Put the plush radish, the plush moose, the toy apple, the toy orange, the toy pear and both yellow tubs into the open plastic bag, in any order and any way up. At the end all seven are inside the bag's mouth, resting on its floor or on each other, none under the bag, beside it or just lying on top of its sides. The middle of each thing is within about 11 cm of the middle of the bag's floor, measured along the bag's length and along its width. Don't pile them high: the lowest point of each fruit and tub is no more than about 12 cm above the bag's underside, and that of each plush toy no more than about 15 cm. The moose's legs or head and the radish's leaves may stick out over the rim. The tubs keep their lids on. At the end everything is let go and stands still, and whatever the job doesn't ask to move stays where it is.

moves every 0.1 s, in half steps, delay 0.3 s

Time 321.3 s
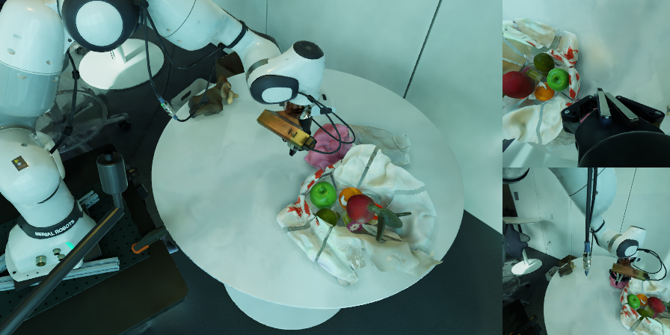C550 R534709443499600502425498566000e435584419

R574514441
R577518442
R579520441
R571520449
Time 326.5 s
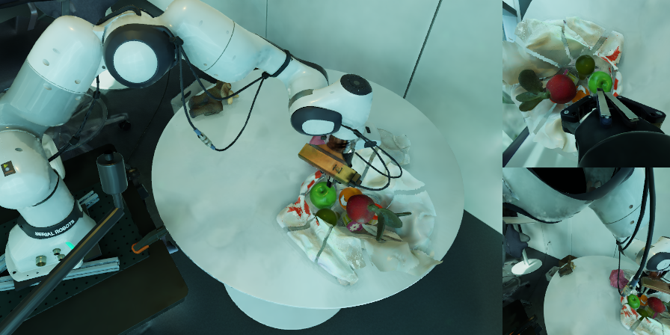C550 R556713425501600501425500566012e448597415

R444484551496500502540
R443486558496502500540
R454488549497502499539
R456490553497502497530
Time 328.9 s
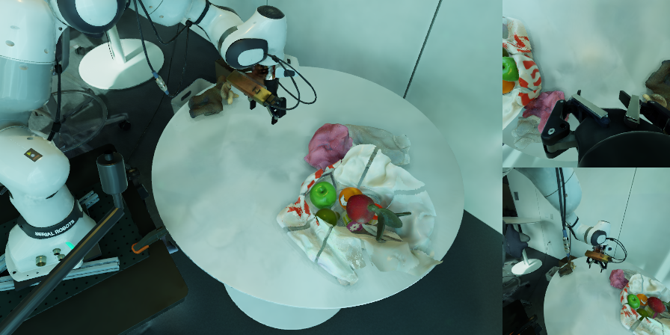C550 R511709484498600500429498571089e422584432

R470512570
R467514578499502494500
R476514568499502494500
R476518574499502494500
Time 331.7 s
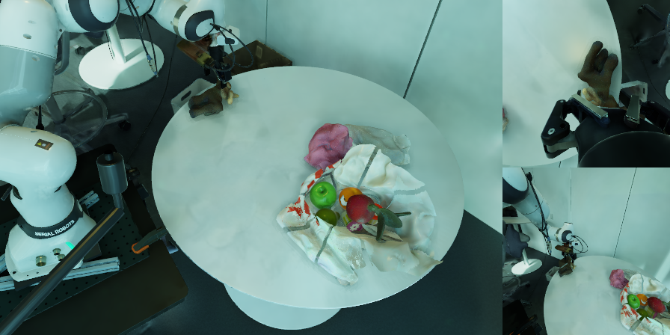C550 R471720539500600501433499575089e409599452

R508512512
R507512510
R509512509
R509512509
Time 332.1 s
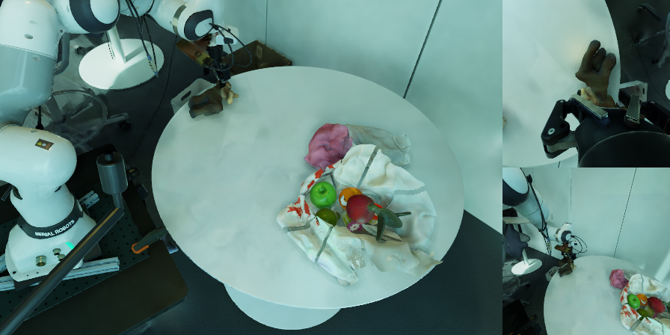C550 R471721540500600501433499575089e409600453

R508508508
R507504506
R503500503
hold
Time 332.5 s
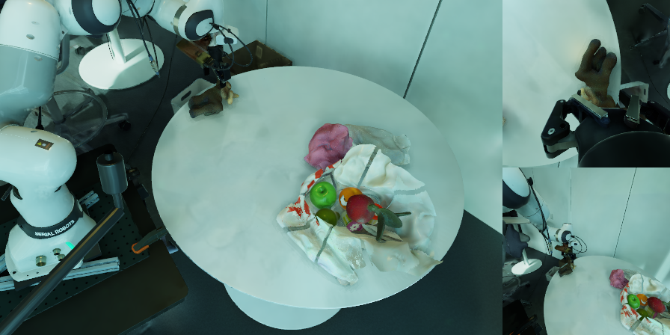C550 R471722541500600499433501574089e409602454

R497496499
R497498497
R497498497
R497498497
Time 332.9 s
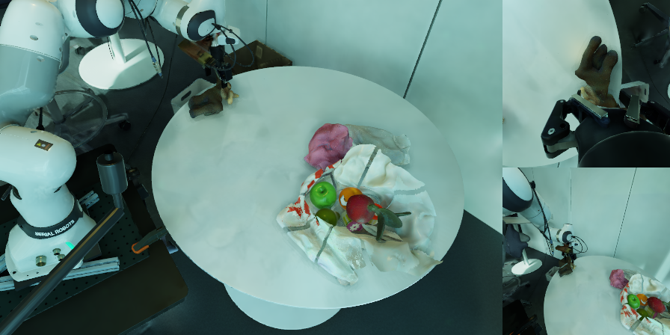C550 R472722541500600500433500574089e410603454

R497498497
R497498497
R498498496
R498498496
R498498496
R498498496
R498498496
R498498496
R498498496
R498498496
R499498498
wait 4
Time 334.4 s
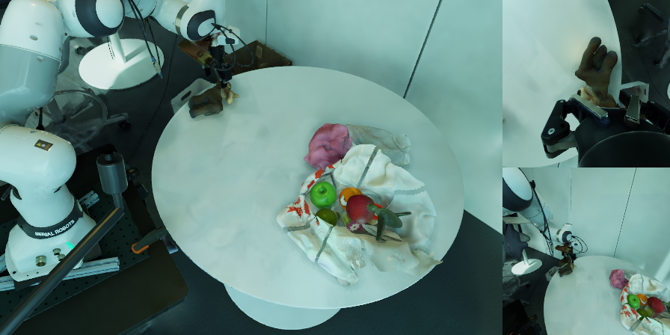C550 R472722541500600499433500574089e410603454

hold
R498530501
R497560503
R498568505
R504588509
R508600514
R512582517
R513570520506500499500
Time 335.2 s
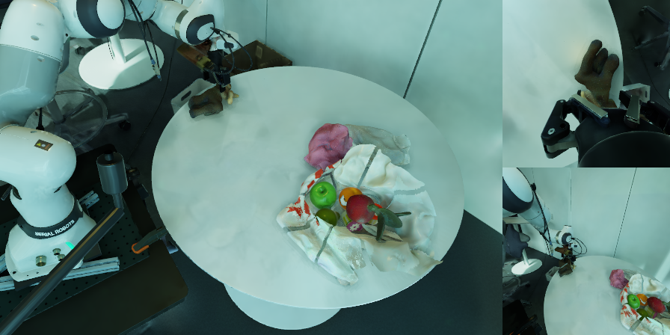C550 R470728539499600498433501574089e410605455

R515558524506500499500
R516540526507500501500
R516528526507500501500
R514520527509500500500
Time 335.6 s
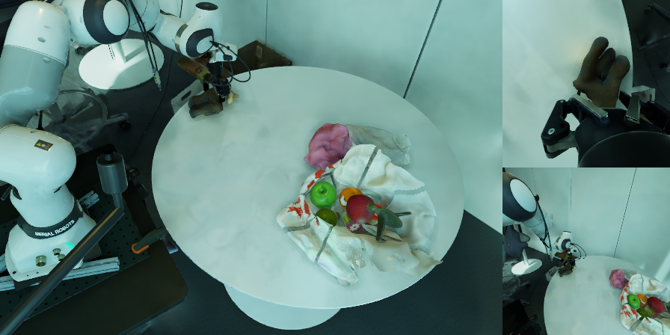C550 R470738538500600496432503573089e411610457

R513516525507500501500
R511514524507500501500
R509514520507500501500
R508512514504500500460
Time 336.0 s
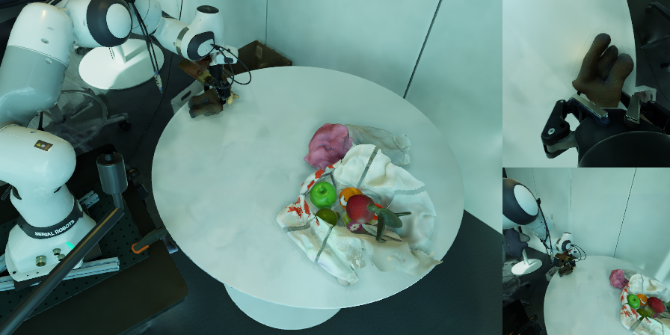C550 R470740539500600497432502574089e412612457

R505508511503498501460
R504504509503498501460
R502504505502498499460
R501504502500500500460
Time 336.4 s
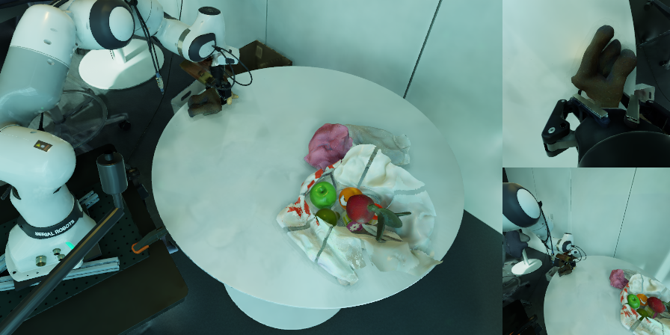C550 R471741540500600499433501574076e412614458

R500504500500500500460
R509478490500500500460
R514454478
R536430444
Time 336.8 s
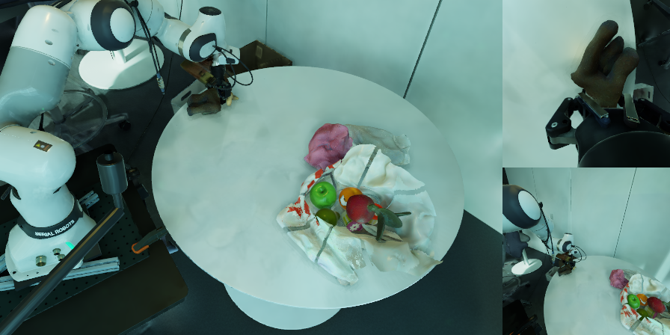C550 R472741541500600500432500574070e413614458

R554408415500498500490
R542418418
R518436433
R493460455
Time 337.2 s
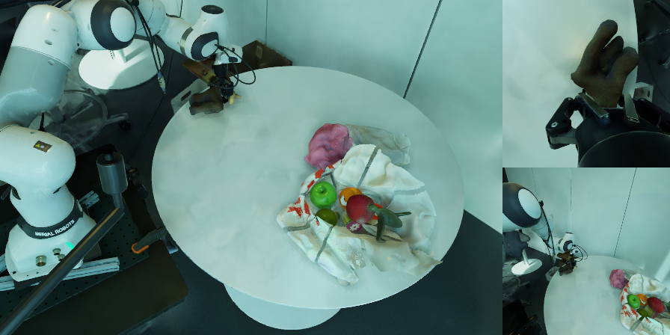C550 R477737539500600501432500573069e414611456

R478476470
R478484479
R481484482
R486484484
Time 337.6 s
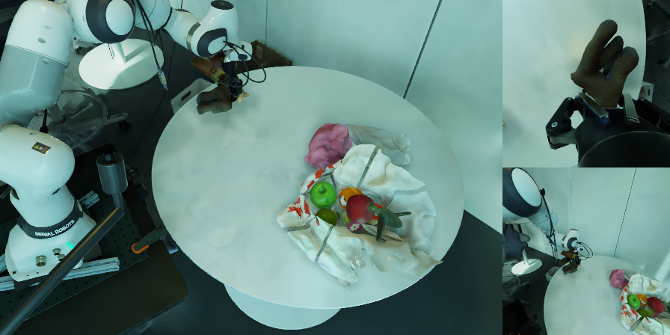C550 R481731533500600501432499573069e415605453

R493488484
R500492485
R504498489
R506502495
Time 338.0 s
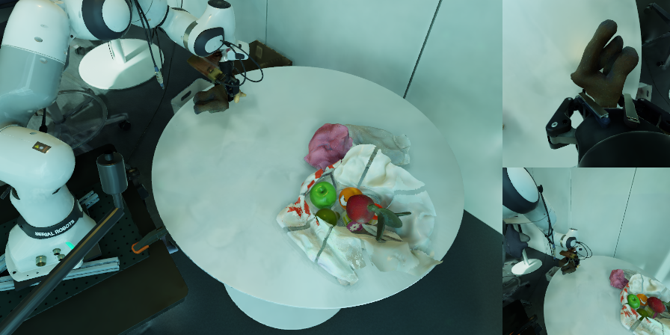C550 R478729532499600501431499573069e414603452

R506504499
R505504502
R504504505
R504504505
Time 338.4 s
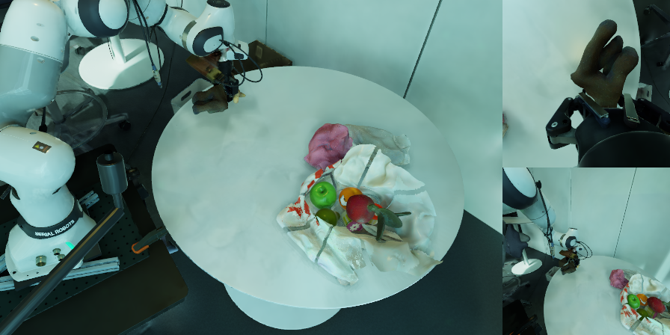C550 R479728530499600500432499573069e414601451

R504504505
R504504505
R504504505
R504504505
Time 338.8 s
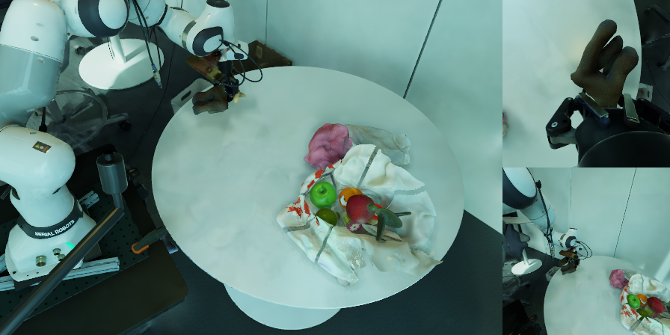C550 R479729530500600500431500573069e414601452

R504504505
R504504505
R502504504
R502502504
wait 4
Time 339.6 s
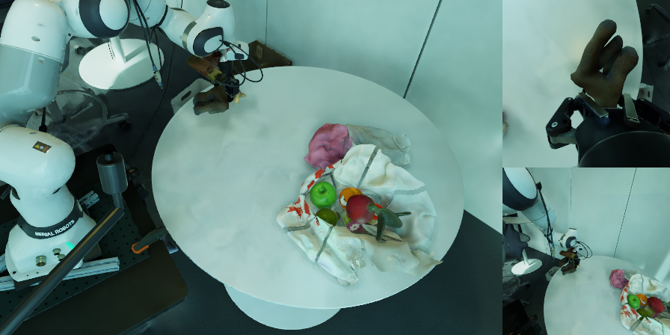C550 R479729530500600500431500573069e414602452

hold
R515488476
R530476454
R544466432
R532466435
R529462428500494504490
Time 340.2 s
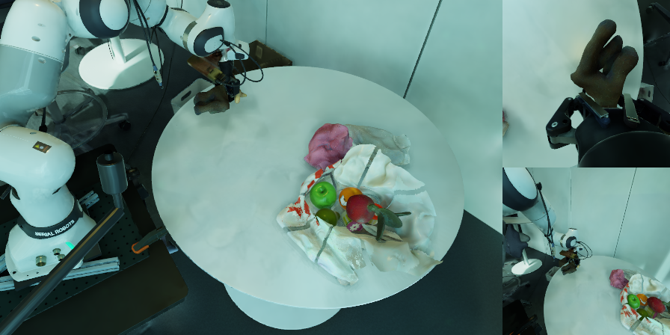C550 R481729529501600500432501573069e414602451

R527460422500492504490
R530458414500492504490
R518464428502492504490
R519464426502492505490
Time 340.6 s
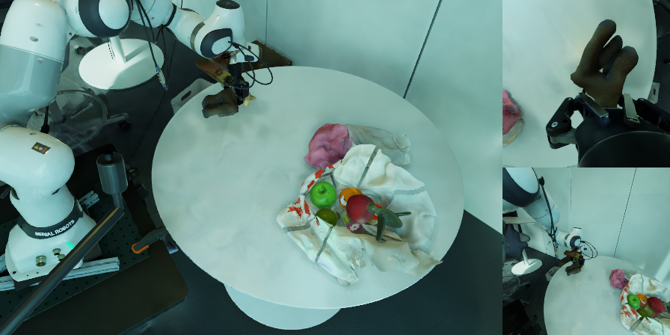C550 R490725521502600499433502574068e416599449

R522466422502492505490
R530466414502490504490
R520470427502492504490
R522470427502492504490
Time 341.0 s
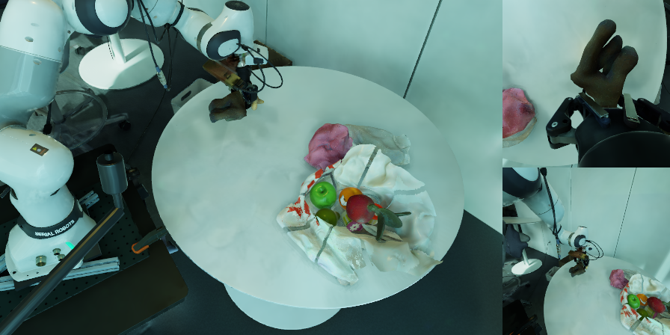C550 R496722512501600499432502573068e419595445

R522470427503492503490
R530468419503490503490
R520472432503490503490
R523472428503490503490
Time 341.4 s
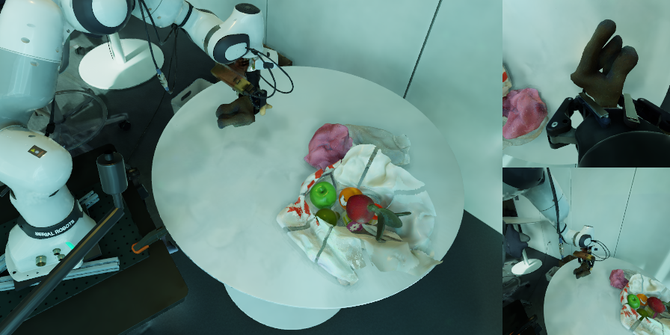C550 R503719502501600498431502573068e421592441

R524474426503490503490
R530474419503490503490
R521476434503492503490
R524476430503492503490
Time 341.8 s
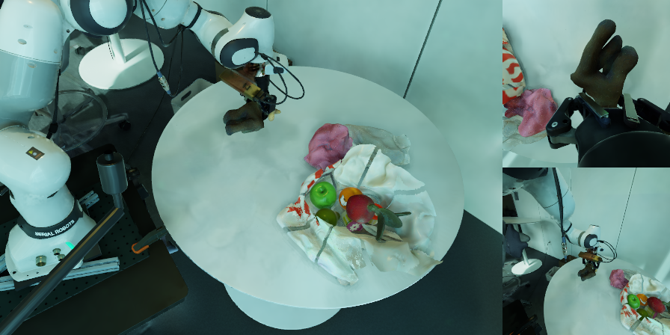C550 R509716492501600499430501571068e423589437

R525476430502492504490
R530478421502490504490
R519480435502492504490
R520480432502492504490
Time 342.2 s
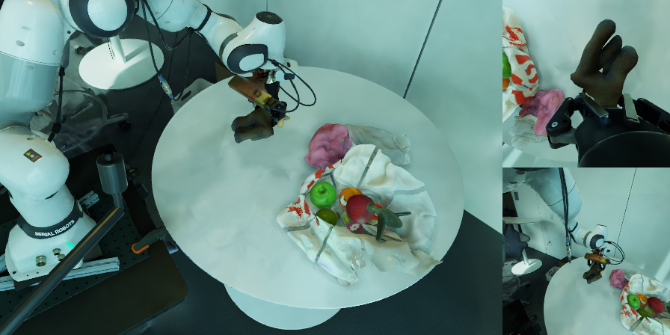C550 R516714483501600499429502571068e426588434

R521480429502490505490
R527478422502490505490
R517480435502490505490
R520480432502492505490
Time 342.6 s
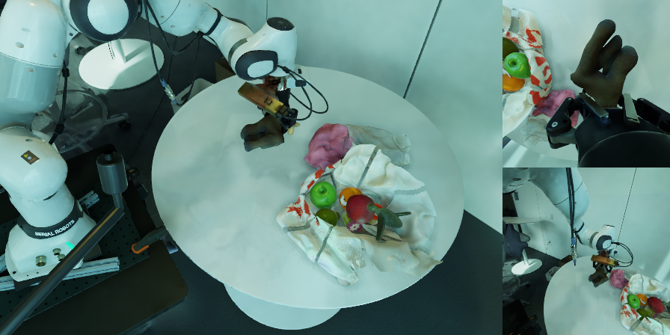C550 R523713473502600499428502570068e429587431

R522480431502492505490
R528480426503492507490
R520482441503492507490
R525482438503492507490
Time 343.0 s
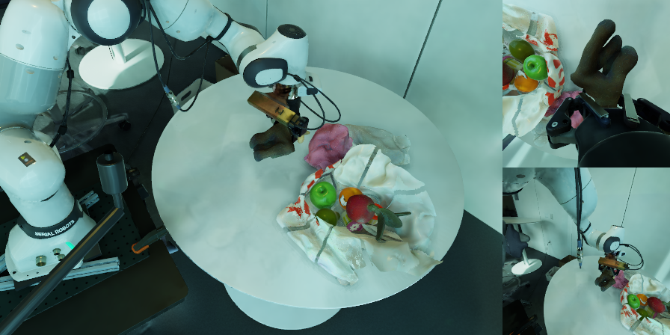C550 R530712463503600498427503569068e432587427

R530484439503492507490
R535486432502492505490
R528490446502492505490
R534494443502492505490
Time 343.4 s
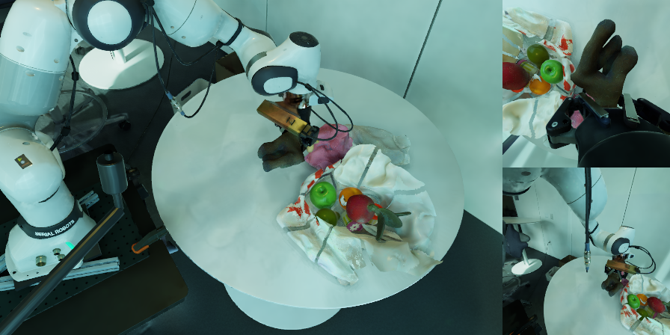C550 R536711452502600498427503568068e434587424

R537498442502492505490
R545502434502492505490
R535502447504494505490
R538508443505494506490
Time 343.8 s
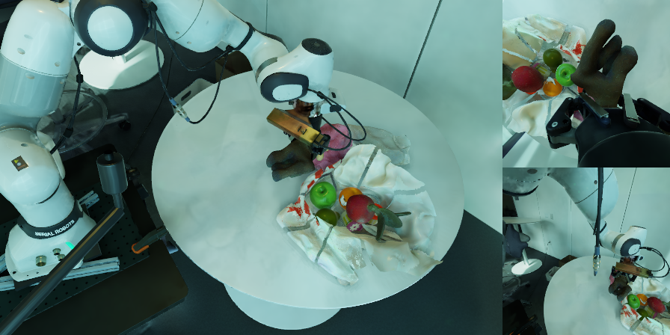C550 R542709443502600498426503567068e438588420

R538512443505494506490
R542514442505494506490
R536514453507496506490
R532520464507496506490
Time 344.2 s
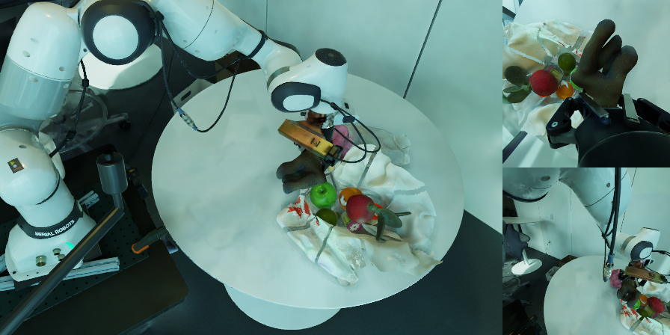C550 R548710432502600497425503566068e442590418

R526524475506496504490
R520526482506494504490
R518526487507494506490
R516522491507494506490
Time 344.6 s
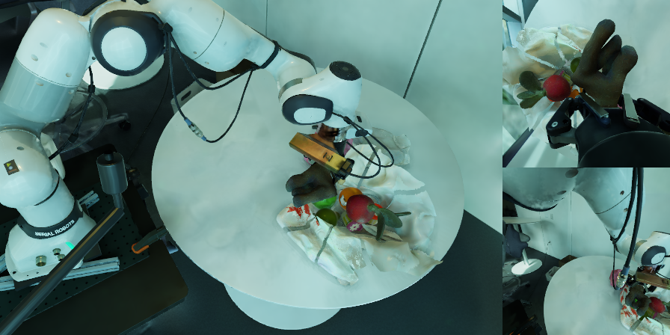C550 R554712423502600497426503567068e446594415

R513518494509496505490
R510514498509496505490
R508512499509496505490
R506512499509494505490
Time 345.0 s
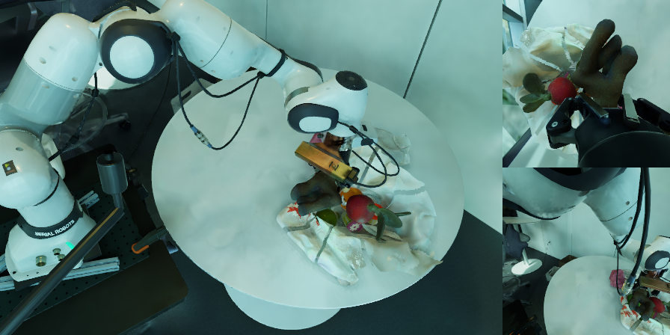C550 R557715420501600496425504566068e448597415

R506512499509494505490
R503510503509496505490
R501506506509496505490
R498502510509496505490
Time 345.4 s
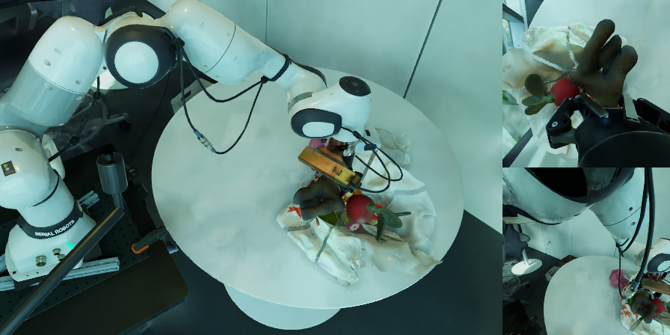C550 R558717418501600496425504566068e450599414

R497500512509496505490
R494500511509496505490
R494500511509496505490
R497500508508496503490
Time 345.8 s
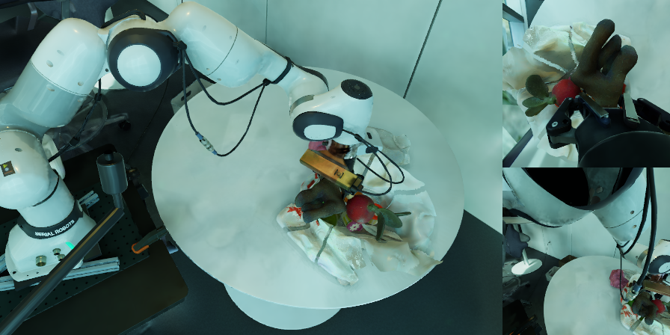C550 R559718417501600496425504566068e451600414

R498500505505498502490
hold
hold
hold
